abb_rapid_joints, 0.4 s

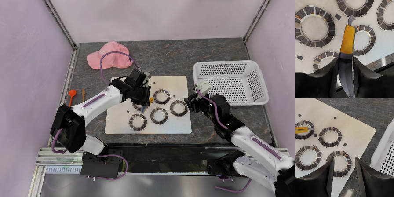R joints 34 59 29 11 -2 -2, 276 -99 168, 75 59 -31, 62 -78 2, 38. L joints -31 84 59 -37 6 -23, 260 111 105, 34 -32 -88, -21 -94 26, 25. Camera -133 5 945, 44 10 -89, 11 -99 -6
T_ROB_R: MoveAbsJ [34.5,59.1,28.8,11.4,-2.3,-2.2], vmax, fine, tool0;
T_ROB_R: g_MoveTo 38.0;
T_ROB_L: MoveAbsJ [-31.4,84.2,58.5,-36.8,5.5,-22.7], vmax, fine, tool0;
T_ROB_L: g_MoveTo 24.9;

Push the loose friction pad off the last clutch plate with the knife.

T_ROB_R: MoveAbsJ [27.2,61.0,50.4,-37.4,-0.3,-0.6], vmax, fine, tool0;
T_ROB_R: g_MoveTo 82.2;
T_ROB_L: MoveAbsJ [-15.9,53.0,27.1,-17.4,3.7,0.0], vmax, fine, tool0;
T_ROB_L: g_MoveTo 0.0;
